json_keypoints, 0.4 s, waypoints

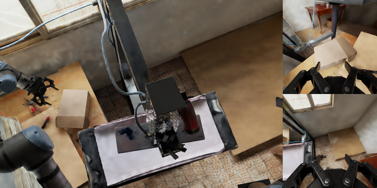R 376 -540 563, 47 -3 -88, -1 -100 2, 88. L 691 460 165, -36 -61 -70, -87 50 0, 88. Camera 145 83 1587, 32 -6 -95, -18 -98 0
{"right": {"points": [319.6, -537.0, 668.6, 376.9, -486.3, 561.6, 375.6, -593.8, 564.0]}, "left": {"points": [734.5, 533.5, 249.7, 644.9, 486.8, 165.5, 738.0, 432.9, 165.1]}}

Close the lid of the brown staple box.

{"left": {"points": [735.3, 533.5, 251.6, 646.2, 486.6, 167.1, 739.0, 433.0, 167.0]}}
